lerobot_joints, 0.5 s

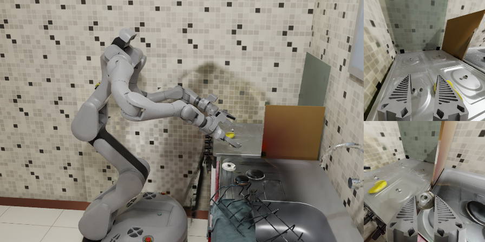R joints -2 -70 -73 -123 82 -24 -24, 605 -101 86, 68 40 -61, 51 -86 0, 59. L joints 68 17 -15 -121 -11 38 -24, 595 287 77, 88 -24 -41, -27 -96 0, 84. Base. Camera 537 -1796 825, -12 93 -34, 99 13 0
{"right_j1.pos": -1.5, "right_j2.pos": -69.7, "right_j3.pos": -72.5, "right_j4.pos": -122.7, "right_j5.pos": 81.6, "right_j6.pos": -24.1, "right_j7.pos": -24.5, "right_grip.pos": 49, "left_j1.pos": 67.9, "left_j2.pos": 16.5, "left_j3.pos": -15.1, "left_j4.pos": -120.9, "left_j5.pos": -10.7, "left_j6.pos": 37.9, "left_j7.pos": -24.1, "left_grip.pos": 70, "forward.pos": 0.0, "left.pos": 0.0, "turn_left.pos": 0.0}

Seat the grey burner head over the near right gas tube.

{"right_j1.pos": 1.1, "right_j2.pos": -48.0, "right_j3.pos": -81.8, "right_j4.pos": -109.3, "right_j5.pos": 72.5, "right_j6.pos": -21.0, "right_j7.pos": -24.7, "right_grip.pos": 45, "left_j1.pos": 67.9, "left_j2.pos": 16.5, "left_j3.pos": -15.1, "left_j4.pos": -120.9, "left_j5.pos": -10.7, "left_j6.pos": 37.9, "left_j7.pos": -24.1, "left_grip.pos": 71, "forward.pos": -0.1, "left.pos": -0.2, "turn_left.pos": 0.0}
